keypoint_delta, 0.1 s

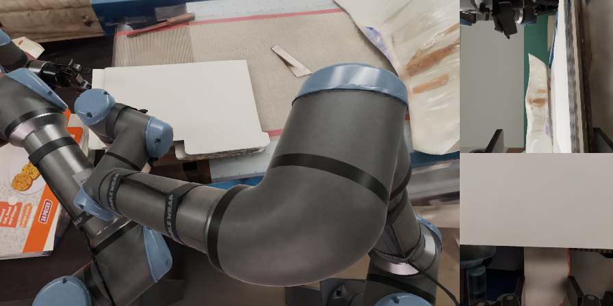R -279 738 310, 0 100 0, 98 0 21, 45. L -442 664 572, 98 -1 -21, 1 100 0, 88. Camera 760, -2 90 43, 100 2 0

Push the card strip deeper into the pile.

R500501502539500509461500491 L500500500500500500500500500
